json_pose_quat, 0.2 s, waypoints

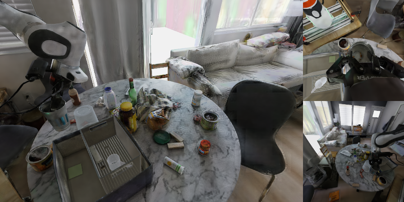R 396 97 195, -45 24 -86, 50 87 -2, 60. Camera 238 -521 584, 66 47 -59, 58 -82 0
{"arm": {"position": [0.396, 0.097, 0.195], "rotation": [0.260, -0.252, -0.930, -0.058], "gripper": 0.060}}

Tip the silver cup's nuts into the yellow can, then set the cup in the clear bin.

{"arm": {"position": [0.389, 0.095, 0.201], "rotation": [0.241, -0.269, -0.931, -0.055], "gripper": 0.061}}
